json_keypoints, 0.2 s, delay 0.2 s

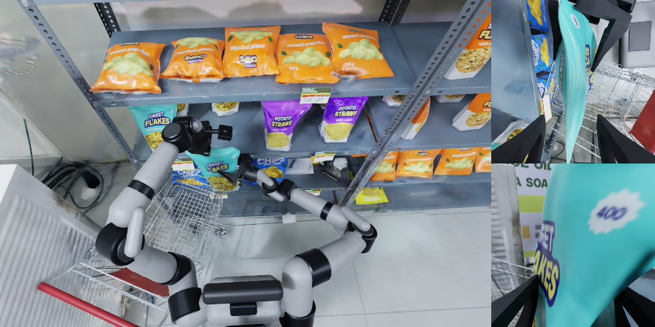R 469 51 190, 36 93 5, 93 -36 6, 59. L 464 95 311, 10 -21 -97, -99 8 -12, 44. Camera -93 -9 1124, 52 -2 -86, -6 -100 -1
{"right": {"points": [425.7, -61.3, 184.2, 432.1, 64.7, 187.4, 505.4, 36.3, 192.4]}, "left": {"points": [452.7, 120.2, 428.0, 432.6, 97.5, 307.6, 495.9, 92.5, 314.9]}}

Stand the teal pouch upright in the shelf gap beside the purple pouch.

{"right": {"points": [470.0, -56.0, 178.7, 501.3, 60.9, 190.3, 536.2, 45.2, 190.4]}, "left": {"points": [440.2, 185.4, 459.2, 419.7, 162.7, 338.7, 483.8, 157.5, 346.2]}}
